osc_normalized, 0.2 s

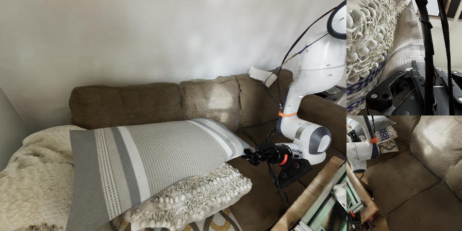R 301 234 528, 39 91 12, -13 -7 99, 23. Camera 148 672 937, 69 -45 -57, -51 -86 6

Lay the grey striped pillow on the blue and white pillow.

[0.000, 0.000, -0.013, -0.004, -0.003, -0.003, 0.99]
